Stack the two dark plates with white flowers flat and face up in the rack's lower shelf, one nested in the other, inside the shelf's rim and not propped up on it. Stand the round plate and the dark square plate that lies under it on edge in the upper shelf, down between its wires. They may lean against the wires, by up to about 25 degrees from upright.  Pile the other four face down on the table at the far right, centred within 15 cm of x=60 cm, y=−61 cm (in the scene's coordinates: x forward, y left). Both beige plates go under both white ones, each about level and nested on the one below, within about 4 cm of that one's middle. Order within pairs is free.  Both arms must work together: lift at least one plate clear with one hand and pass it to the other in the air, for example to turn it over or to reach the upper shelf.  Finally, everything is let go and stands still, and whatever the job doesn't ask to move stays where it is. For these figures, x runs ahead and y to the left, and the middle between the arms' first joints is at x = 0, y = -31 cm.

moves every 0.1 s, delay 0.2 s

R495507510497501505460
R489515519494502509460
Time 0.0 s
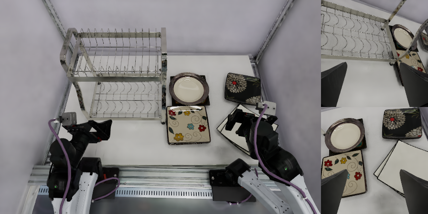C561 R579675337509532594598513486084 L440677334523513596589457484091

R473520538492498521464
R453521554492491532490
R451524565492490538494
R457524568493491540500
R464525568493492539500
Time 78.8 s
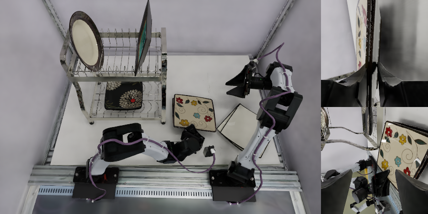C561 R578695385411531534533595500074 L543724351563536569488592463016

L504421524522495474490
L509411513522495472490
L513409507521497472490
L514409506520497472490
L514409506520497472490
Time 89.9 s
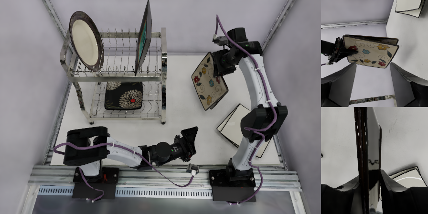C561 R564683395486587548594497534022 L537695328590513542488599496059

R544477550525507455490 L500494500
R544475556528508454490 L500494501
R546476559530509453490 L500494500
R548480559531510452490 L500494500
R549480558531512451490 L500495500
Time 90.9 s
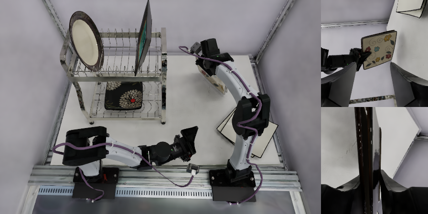C561 R565698416515571568562439550021 L537695328590512542489599496059

R551452541540521453490 L501498500
R550457530535523458490 L501498500
R549461520531525463490 L501498500
R548452509529527471490 L501498500
R546443501528529477490
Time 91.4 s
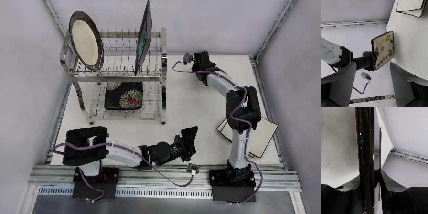C561 R567710431524552582531416545022 L537694328590512542489599496059

R546440495526530481490
R546439493525530483490
R546439493525531484490
R545439493525531485490
R545439493525531486490
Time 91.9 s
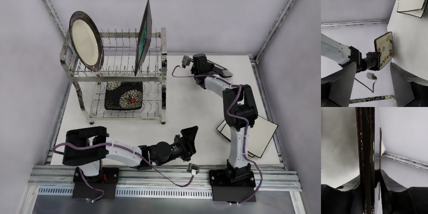C561 R567711432525549584525414543021 L537694328590511542490599496059

R543441493525531488490
R541444492524529489490
R538449491522528491490
R535454490520527493490
R533460489518525494490
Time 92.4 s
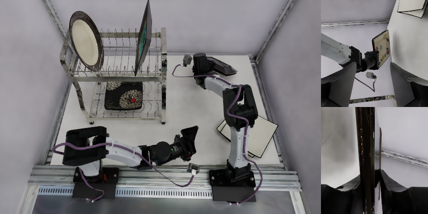C561 R570706433532542585521409536021 L537694328590511542490599496059

R530465488515523495490
R527468489514521495490
R524472489512519496490
R521474491511516497490
R518476492510514498490
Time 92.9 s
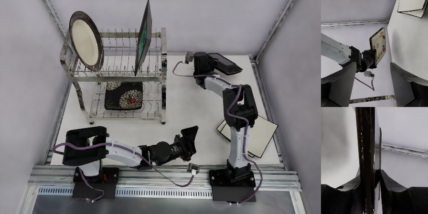C561 R574702433542534584521406528021 L537694328590511542490599496059

R515478493510512498490
R512479495509510499490
R510480496509509500490
R508483498508507500490
R505485499507505501490
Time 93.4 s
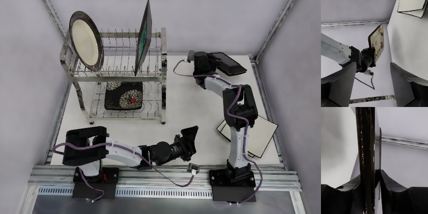C561 R577700431550531581520405524021 L537694328590511542490599496059

R502486501507502501490
R499487503506500502490
R498489504506499502490
R498490504505499502490
R498491504504499502490
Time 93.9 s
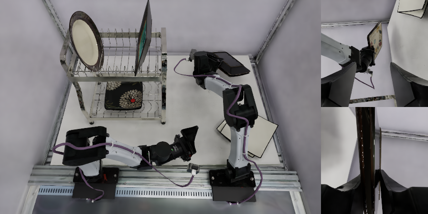C561 R578698430553528580520404521021 L537694328590511542490599496059

R498492503504499502490
R498493503504499502490
R498494504503499501490
R498495504503499501490
R498497504503499501490
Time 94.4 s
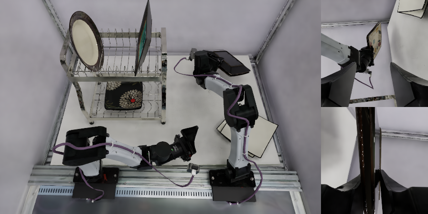C561 R578696430553527580520404519021 L537694328590511542490599496059

R498498503
R498499503
R498499503
R498499503
R498499503
R498498503
R498498503
R499498503
R498512502504500498490
R497525501505500496490
R496541499507501493490
R496561496505502489490
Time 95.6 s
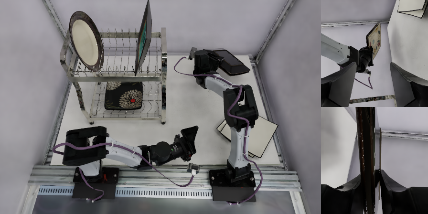C561 R578695431552522582521403513022 L537694328590511542490599496059

R496572495502503488490
R496575494499502490490
R497566494497501493490
R497554495498500495490
R498547495499500497490
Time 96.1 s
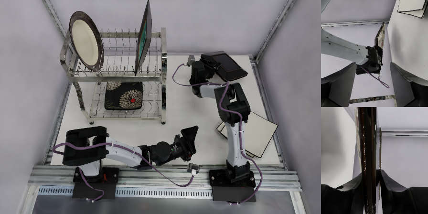C561 R578711431556514581513401508022 L537694328590511542490599496059

R497551495498499497490
R497545495497498497490
R497540495495498496490
R496537495493497497490
R496537495492496497490
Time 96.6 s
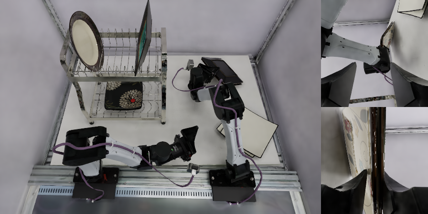C561 R578716431559509580513401501023 L537694328590511542490599496059

R496537495492496497490
R495537496492496497490
R496536496492496497490
R497533496492496498490
R499529496492497499490
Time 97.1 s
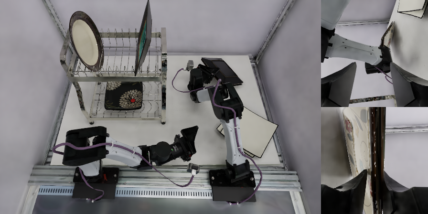C561 R577717430559507581511401501023 L537694328590511542490599496059

R501525498492498500490
R501521499493498500490
R501516500494498500490
R502512500496499500490
R502508500
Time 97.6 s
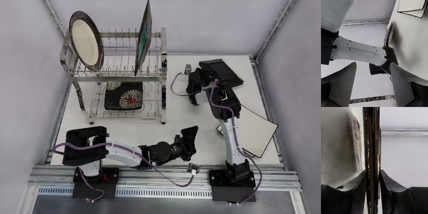C561 R576722429557510582509401506021 L537694328590511542490599496059

R503504500
R503501500
R503501500
R503500500
R503501500
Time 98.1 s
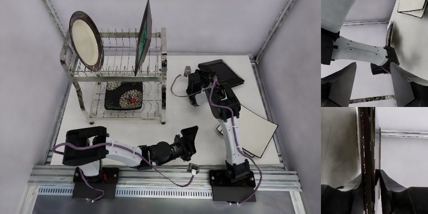C561 R576724429556512582509401508021 L537694328590511542490599496059

R503501500
R502501500
R502500500
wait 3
R498505498497500504540 L500500500500500500490
R494509496494500508540 L500501500500500500490
R489521490488500514536 L500500500500500500493
R483525485484500518500
R479513488486499520500
R476504490487498520500
R476502492488497518500
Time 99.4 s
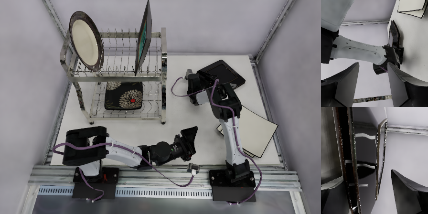C561 R578735426557531576524405520060 L537694328590511542490599496050

R476503493489496517500
R473500491492496513500
R470499488494496509500
R465498484495496506500
R460498481495495504500
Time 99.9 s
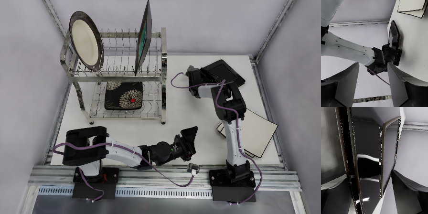C561 R576735425552545572541412525060 L537694328590511542490599496050

R457497478494494503500
R458497477494495502500
R463490477494495500500 L513512495498513504500
R468484477495496499500 L527524490496526508500
R472480479495496498500 L536538495494536513500
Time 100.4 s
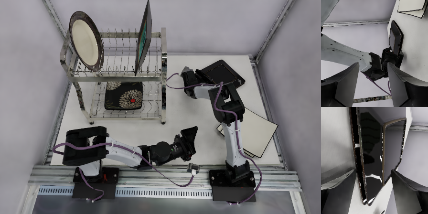C561 R565734420548550573546416527060 L538694328590511541490599496050

R475480479495497498500 L540549497492542516500
R477476478495495503500 L539555500491546518500
R479473475494492509500 L536558499489549518500
R486461470494490515500 L533557500489548516500
R491456464494488519500 L528556501488546514500
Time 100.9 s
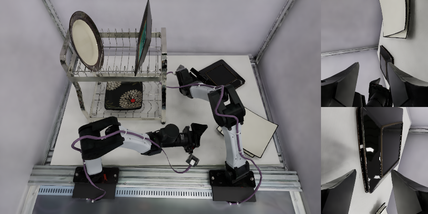C561 R558725417543551574551418527060 L552708336596526503474596494050

R497453460493488521500 L522549504490537510500
R502454458493487522500 L517541508491529508500
R504458457492487522500 L506528499493519506500
R503462455492486522500 L499518491495513504500
R501464454492485523500 L493512485496509504500
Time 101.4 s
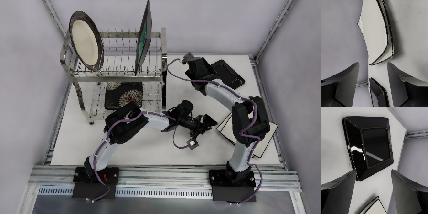C561 R560696409521553582571434525060 L565722346588533467464593498050

R499465454492484523500 L494510486496507503500
R498465454493483524500 L494509488496505504500
R496461456495483524500 L495509489497504503500
R494456459498483524500 L496508491497503503500
R494454461499484523500 L497506494498502502500
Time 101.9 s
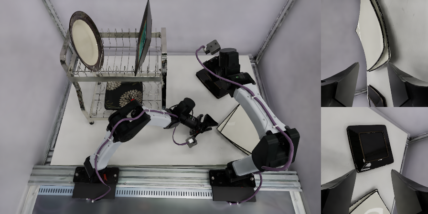C561 R568671396497550587586457527060 L564723344586534461463593499050

R497460467500487518500 L497505496
R499467474501490513500 L498504498
R493490482497491508500 L498503499
R487507489494491504500 L499503500
R483517494492491502500 L499503500
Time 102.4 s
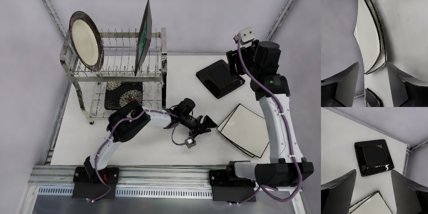C561 R576647387485535592593473526060 L564724343585534459461592498050

R483520495492491500500 L499503500
R484518496493492500500 L499502500
R485517497493493500500 L499502500
R489516498494494499500
R491514499495495499500
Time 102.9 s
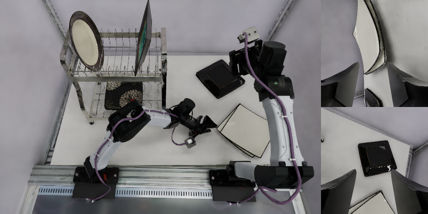C561 R574648385481537591592475530060 L563724343584535459461592498050

R494510500497497498500
R497506501
R499503501
R502502501
R503502501
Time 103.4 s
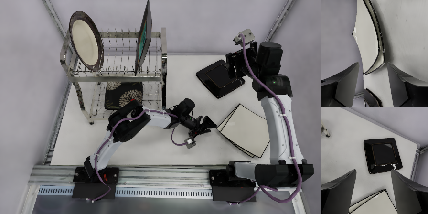C561 R571651385477541588591477535060 L563724343584535459461592498050

R503502501
R503502501
R502501501
hold
R501498501
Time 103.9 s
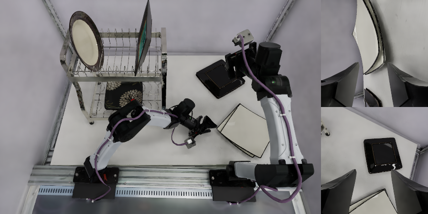C561 R571652385477541588590476535060 L563724343584535459461592498050

R501498501
R501498501
R501498501
R501498501 L502510501
R501498501 L503520501500500498500
L506528502500500497500
L507531503500499496500
L509519503500499497500
L512506503500499497500
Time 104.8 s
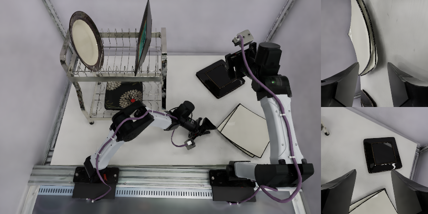C561 R572652385477542588591476535060 L564734343585534459462592497049

L515502503
L518502502
L520503502498499502500
L519504502498499503500
L523504502498498504500
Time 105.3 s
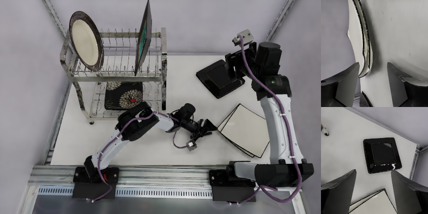C561 R572652385477541588591476535060 L568734344586531459465594499049

L527505503497498504500
L531505503497498504500
L532505503497498504500
L531503503498498503500
L531500503499499502500
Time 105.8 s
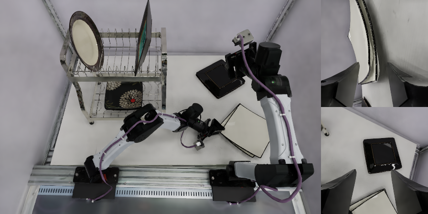C561 R572652385477541588591476535060 L578734344586531459465594499049

L522500502
L513501502499498502500
L505501501498498503500
L504501502498498502500
L504501501498498502500
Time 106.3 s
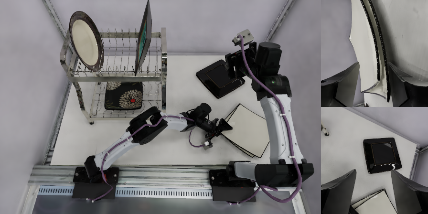C561 R572652385477541588591476535060 L585734345586531459465594499049

L504501501498498502500
L503501501
L503501501
L502501500
hold
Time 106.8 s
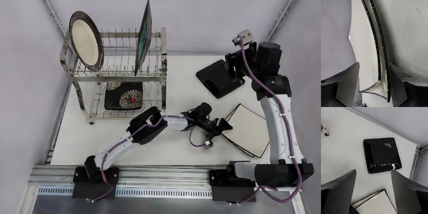C561 R572652385477541588591476535060 L586734345585532459464593497049

hold
hold
hold
R499499498500499502525 L500501499501501500460
R498499496500499503525 L500501499501501500460
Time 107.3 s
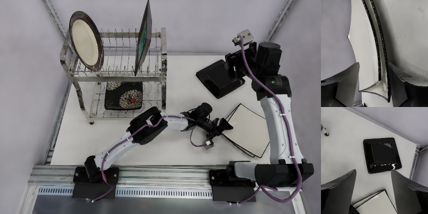C561 R572652385477541588591476535060 L586734345586532459464593497049

R493498491499498508518 L501496499501501499464
R489497487498497513500 L501492498501502499481
R486496480498496518500 L501492498500502499482
R485495475497495520500 L501493498500502499482
R483497471496495522500 L494488500
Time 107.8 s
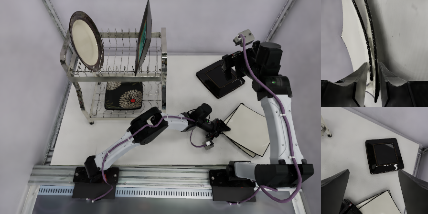C561 R571651384474540588592481536085 L586737346586533461462593496020

R482498470495494523500 L486484503500502500490
R481502469493494524500 L485473504499502501490
R482503470492494524500 L484462504
R481502469491493524500 L488448504499501500490
R481502469491493524500 L490439506500501498483
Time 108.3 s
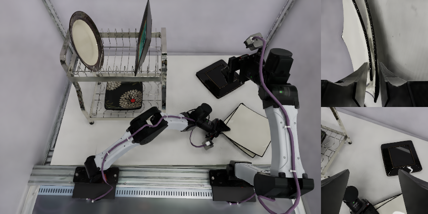C561 R567647375462533587592502539085 L585735345585535460461592497019

R480502467490492524500 L484433509504498494484
R479503465488492525500 L481421511509495489485
R479502464488491525500 L466412513513490486485
R479503463487491525500 L457401517516486483490
R480505463486491525500 L456398516517481484490
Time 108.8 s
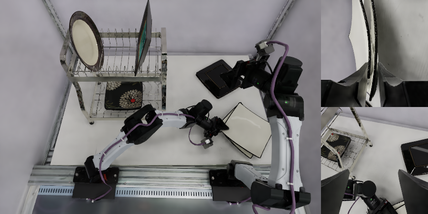C561 R563643365449525582585528544085 L576727343583541463453588494016

R480505464485491524500 L463397517518476484490
R482505466485491522500 L475397515519473483490
R483505468486491521500 L482399510520472482490
R485507471486492519500 L488403504519472481490
R486508473487493517500 L490403503519472479490
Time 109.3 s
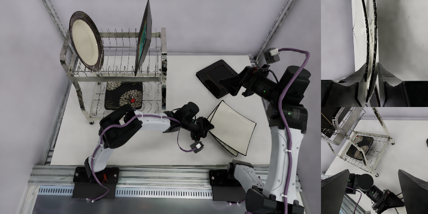C561 R559641355439519577574549546085 L559719340584553488446583489016

R487507477488493515500 L491401504518471476490
R489507479489494513500 L491398507518470474490
R490508482488494512500 L489393507519469471490
R491508483489495511500 L487388507520468468490
R491507483489495511500 L482381506522467465490
